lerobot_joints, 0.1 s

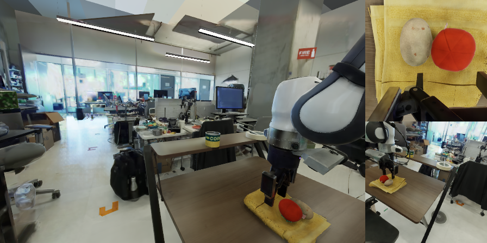R joints 6 42 1 -116 -2 158 0, 578 71 48, 0 0 -100, -14 99 0, 72. Camera 361 478 340, 90 -39 -18, -40 -92 3
{"j1.pos": 5.9, "j2.pos": 41.9, "j3.pos": 0.5, "j4.pos": -115.5, "j5.pos": -2.0, "j6.pos": 158.1, "j7.pos": 0.4, "grip.pos": 81}

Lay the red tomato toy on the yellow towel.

{"j1.pos": 6.0, "j2.pos": 37.7, "j3.pos": 0.6, "j4.pos": -117.3, "j5.pos": -1.8, "j6.pos": 155.8, "j7.pos": 0.6, "grip.pos": 81}
